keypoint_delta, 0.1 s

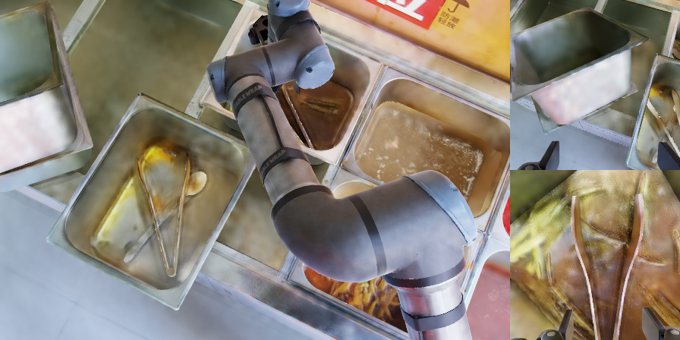R 67 1222 545, 2 98 -18, 87 7 48, 64. L -420 746 214, 7 88 48, 99 -1 -12, 88. Camera 1318, 0 96 29, 100 0 0

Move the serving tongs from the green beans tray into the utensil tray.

R504546491503499501495499497
